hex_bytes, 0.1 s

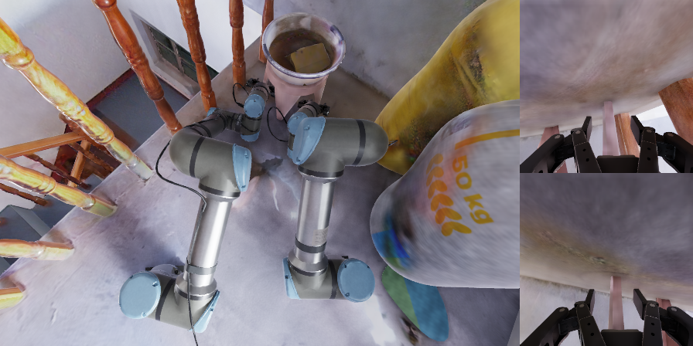R 314 962 690, 44 56 70, -89 18 42, 62. L 63 956 792, 15 56 81, -94 -18 29, 62. Camera 992, 4 94 33, 100 -5 0

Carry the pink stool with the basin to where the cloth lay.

7FC80480E800800800C067F77FE808800800800C19
